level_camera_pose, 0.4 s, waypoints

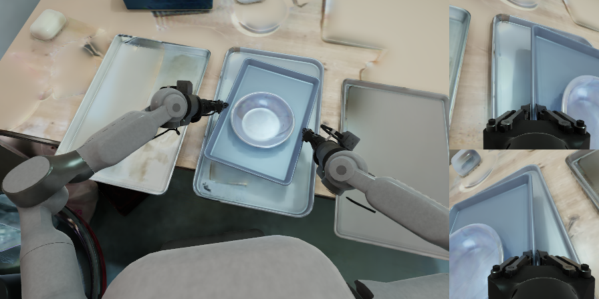R 272 852 436, -7 69 72, 85 42 -32, 11. L 4 852 536, 53 69 49, 85 -42 -31, 12. Camera 926, 0 92 39, 100 0 0
R568713359493569572585542468011 L501713384553569549585458469012

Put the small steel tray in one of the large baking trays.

R533712363490569571586542471000 L466712386551570550586458471000
